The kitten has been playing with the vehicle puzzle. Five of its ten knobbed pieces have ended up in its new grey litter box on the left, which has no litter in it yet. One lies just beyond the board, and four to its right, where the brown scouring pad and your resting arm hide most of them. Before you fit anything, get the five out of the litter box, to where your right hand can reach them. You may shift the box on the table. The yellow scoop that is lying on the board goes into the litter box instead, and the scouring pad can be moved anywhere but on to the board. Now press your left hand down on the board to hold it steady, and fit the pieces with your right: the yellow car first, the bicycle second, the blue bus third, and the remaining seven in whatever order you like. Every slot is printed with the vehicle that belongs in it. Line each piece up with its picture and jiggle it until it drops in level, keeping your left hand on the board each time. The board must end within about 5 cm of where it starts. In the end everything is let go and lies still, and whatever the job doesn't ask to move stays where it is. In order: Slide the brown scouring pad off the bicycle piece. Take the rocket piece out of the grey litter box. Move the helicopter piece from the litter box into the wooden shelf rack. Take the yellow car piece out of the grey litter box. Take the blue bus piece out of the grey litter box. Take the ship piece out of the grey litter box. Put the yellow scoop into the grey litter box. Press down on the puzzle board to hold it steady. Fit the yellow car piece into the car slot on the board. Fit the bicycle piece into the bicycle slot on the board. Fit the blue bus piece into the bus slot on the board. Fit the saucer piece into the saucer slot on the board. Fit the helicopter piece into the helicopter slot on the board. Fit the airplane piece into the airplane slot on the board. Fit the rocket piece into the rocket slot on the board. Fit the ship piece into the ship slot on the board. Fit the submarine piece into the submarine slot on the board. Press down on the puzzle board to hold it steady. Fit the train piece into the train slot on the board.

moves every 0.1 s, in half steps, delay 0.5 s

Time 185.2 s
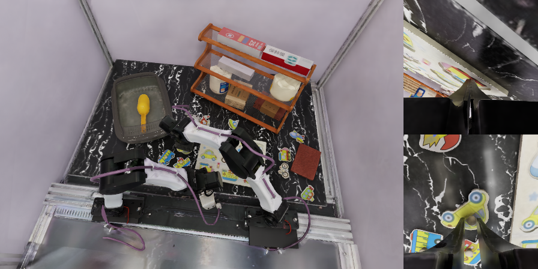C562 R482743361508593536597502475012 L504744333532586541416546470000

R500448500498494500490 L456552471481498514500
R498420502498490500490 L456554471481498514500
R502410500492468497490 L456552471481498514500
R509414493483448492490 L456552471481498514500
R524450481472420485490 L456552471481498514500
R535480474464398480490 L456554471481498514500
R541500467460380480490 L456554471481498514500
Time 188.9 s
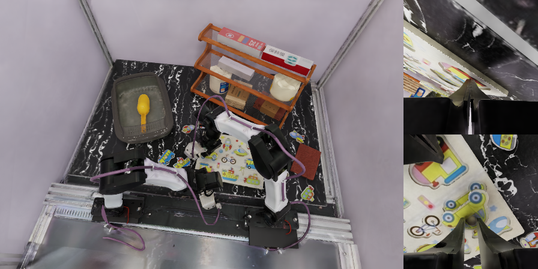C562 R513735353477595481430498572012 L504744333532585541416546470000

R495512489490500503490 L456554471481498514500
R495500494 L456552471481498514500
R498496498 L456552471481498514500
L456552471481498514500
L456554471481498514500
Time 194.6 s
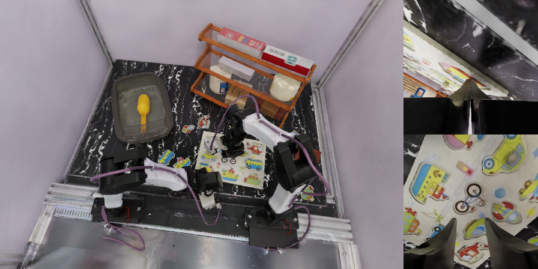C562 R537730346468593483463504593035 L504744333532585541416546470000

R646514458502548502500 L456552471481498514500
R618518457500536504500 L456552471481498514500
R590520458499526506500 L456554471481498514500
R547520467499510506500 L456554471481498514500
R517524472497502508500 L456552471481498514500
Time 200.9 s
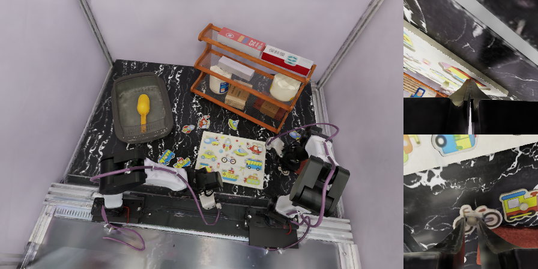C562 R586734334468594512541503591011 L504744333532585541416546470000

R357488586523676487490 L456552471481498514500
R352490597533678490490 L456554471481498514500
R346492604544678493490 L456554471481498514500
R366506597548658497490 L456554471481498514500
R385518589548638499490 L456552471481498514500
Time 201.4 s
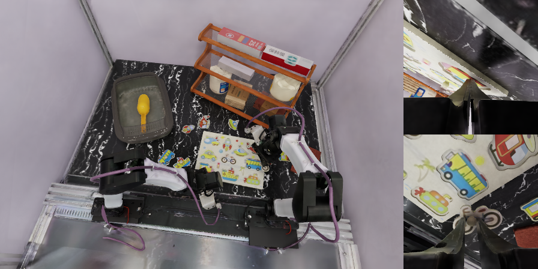C562 R566730336483598512576505565011 L504744333532585541416546470000

R424522575544606501490 L456552471481498514500
R461518563536572502490 L456554471481498514500
R488500554531544505490 L456554471481498514500
R495496545525528503490 L456552471481498514500
R494498533518516500490 L456552471481498514500
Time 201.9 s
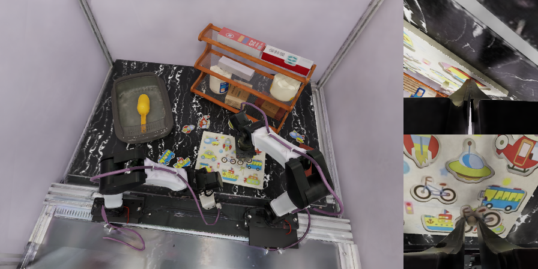C562 R541733344507598521600494494011 L504744333532585541416546470000

R494502523514510498490 L456552471481498514500
R498504518512506497490 L456552471481498514500
R498502516510504497490 L456554471481498514500
R500500518510504497490 L456552471481498514500
R500500518510504497490 L456554471481498514500
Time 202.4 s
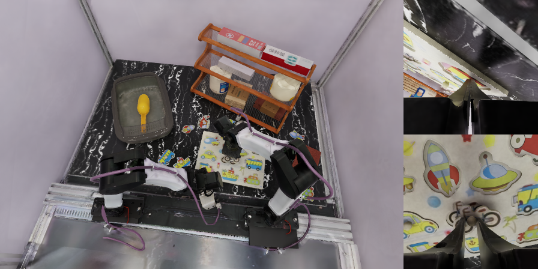C562 R532738351516595529592497460011 L504744333532585541416546470000

R500498518510504497490 L456552471481498514500
R502498518510502497490 L456552471481498514500
R502498518509502495490 L456552471481498514500
R504496518509502495490 L456554471481498514500
R504496518509502495490 L456554471481498514500
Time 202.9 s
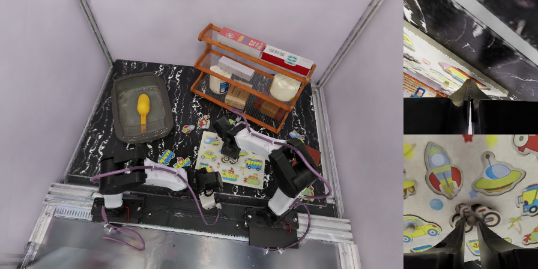C562 R531739351516594529590498457011 L504744333532585541416546470000

R504494518510502497490 L456552471481498514500
R502494518508502497490 L456554471481498514500
R502496514506502497490 L456552471481498514500
R501496508 L456554471481498514500
R499496506 L456554471481498514500
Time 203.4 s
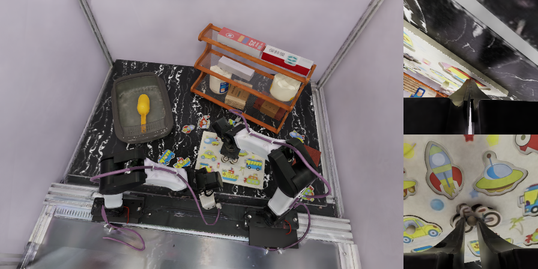C562 R531740351516594530590498457011 L504744333532585541416546470000

R496496504 L456554471481498514500
R496496504 L456552471481498514500
R496496504 L456552471481498514500
R496496504 L456554471481498514500
R496496502 L456554471481498514500
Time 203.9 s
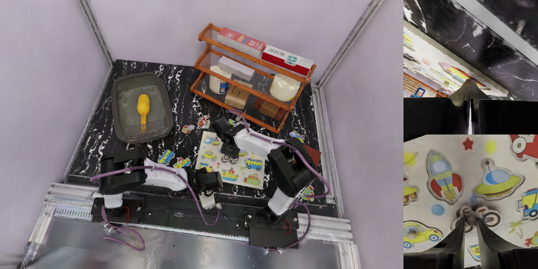C562 R532740353519593532590497456011 L504744333532585541416546470000

R496496502 L456554471481498514500
R496496502 L456552471481498514500
L456554471481498514500
L456552471481498514500
L456554471481498514500
L456554471481498514500
L456552471481498514500
R495504492500500502490 L456554471481498514500
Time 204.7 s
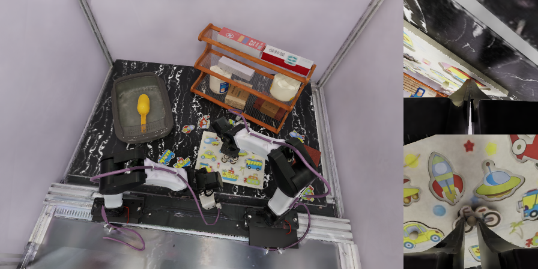C562 R531739353519593533590498456012 L504744333532585541416546470000

R491506487500500504490 L456554471481498514500
R488506485503500506490 L456554471481498514500
R490510485503500506490 L456554471481498514500
R496512484 L456552471481498514500
R500510484 L456552471481498514500
R501506488 L456554471481498514500
R501506488 L456554471481498514500
R503504490 L456552471481498514500
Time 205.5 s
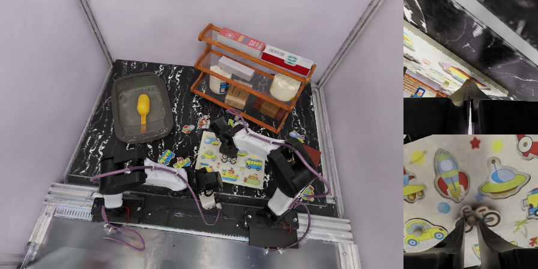C562 R529739353517592534590499456012 L504744333532585541416546470000

R505504487 L456552471481498514500
R505504487 L456554471481498514500
R507504487 L456552471481498514500
R505502489 L456554471481498514500
R500498496 L456552471481498514500
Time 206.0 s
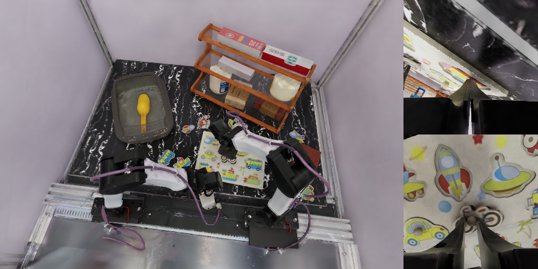C562 R528740353517592535590500456012 L504744333532585541416546470000

R498496498 L456554471481498514500
L456554471481498514500
L456552471481498514500
L456554471481498514500
L456552471481498514500
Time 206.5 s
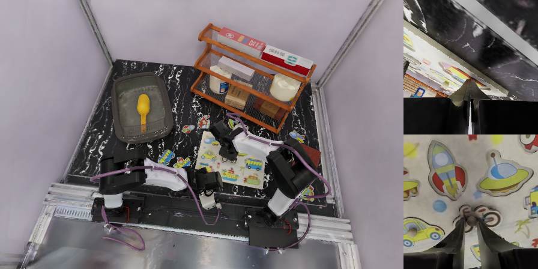C562 R529741351517592534590500456012 L504744333532585541416546470000

L456552471481498514500
L456554471481498514500
R500500500500500502524 L456552471481498514500
R500500500500500502524 L456554471481498514500
R500500500500500502522 L456552471481498514500
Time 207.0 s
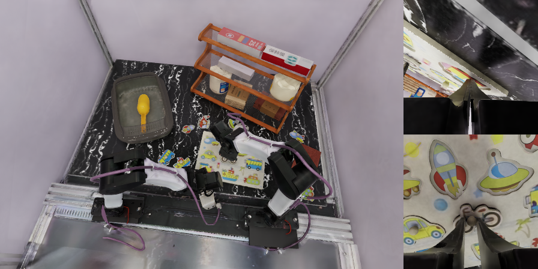C562 R529741351516592535590501456012 L504744333532585541416546470000

L456552471481498514500
L456554471481498514500
L456554471481498514500
L456552471481498514500
L456554471481498514500
L456554471481498514500
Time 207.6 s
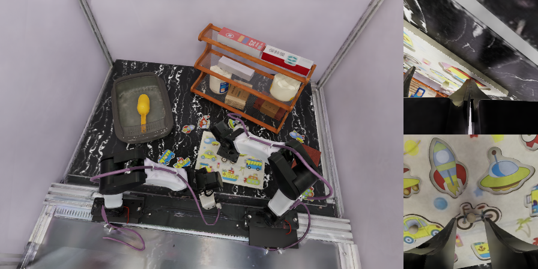C562 R529741351515593535590502456034 L504744333532585541416546470000

L456552471481498514500
L456552471481498514500
L456554471481498514500
L456552471481498514500
L456552471481498514500
L456552471481498514500
R500490500 L456554471481498514500
R500482500 L456552471481498514500
R492462501498494498500 L456552471481498514500
R484446500494488497500 L456554471481498514500
R454440503490468497500 L456554471481498514500
R430440502485450496500 L456552471481498514500
R400466491477422494500 L456552471481498514500
R382496485471404489500 L456554471481498514500
R373520480470388487500 L456554471481498514500
R367526479473382489500 L456552471481498514500
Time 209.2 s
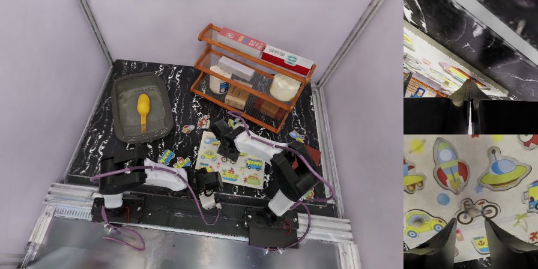C562 R528736351514593534591502458034 L504744333532585541416546470000

R363520481481376496500 L456554471481498514500
R360514487486376502500 L456552471481498514500
R360516487492374505500 L456554471481498514500
R358518490499374506500 L456552471481498514500
R362522487503376510500 L456554471481498514500
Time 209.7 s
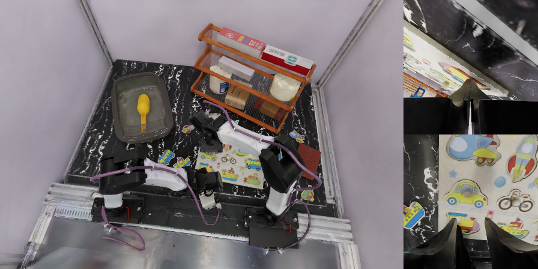C562 R507730350499596529600499505035 L504744333532585541416546470000

R364524487507378511500 L456552471481498514500
R384526489509394511500 L456552471481498514500
R401528493509410511500 L456554471481498514500
R435528493505436509500 L456554471481500514500
R453524497503456508500 L456554471481498514500
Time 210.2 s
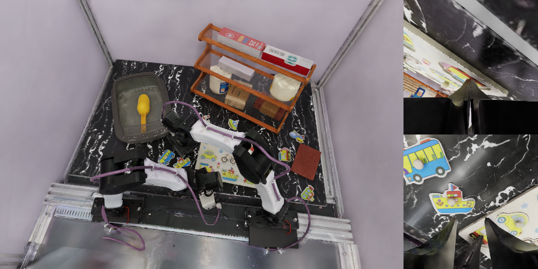C562 R481732348480596517571502571035 L504744333532585541416546470000

R472524499501474506500 L456552471481498514500
R474524501501484506500 L456552471481498514500
R476524501501490506500 L456554471481498514500
R478526498498492504500 L456552471481498514500
R481528496496494502500 L456552471481498514500
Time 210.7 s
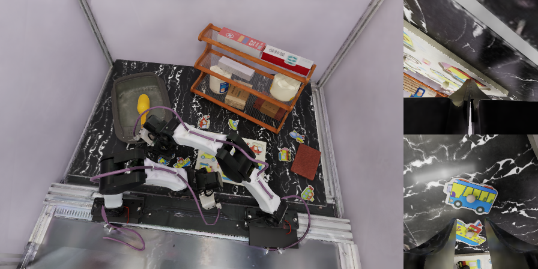C562 R465736347467594507524501597035 L504744333532585541416546470000

R485528494496494500500 L456552471481498514500
R487526493496494500500 L456552471481498514500
R487524493496496500500 L456552471481498514500
R485522494496496500500 L456552471481498514500
R487520493 L456552471481500514500
